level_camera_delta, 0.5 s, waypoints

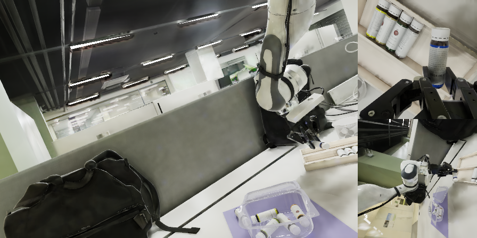R 423 332 868, 28 96 0, -96 28 -9, 23. Camera 415, -2 6 100, 93 37 0

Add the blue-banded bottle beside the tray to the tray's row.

R544504514506544484478
